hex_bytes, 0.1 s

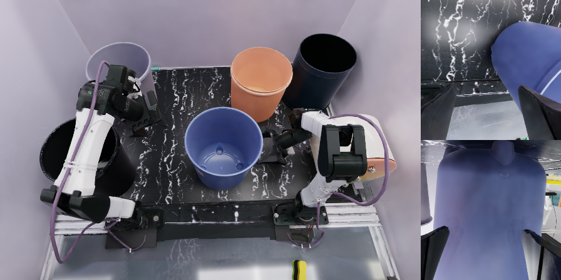R 169 826 389, -78 60 -16, 25 6 -97, 87. L -188 656 394, 26 89 36, 89 -37 25, 73. Camera 937, -1 88 47, 100 1 0

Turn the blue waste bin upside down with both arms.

80380B8058077E782001F7F87F68847E477C74B178
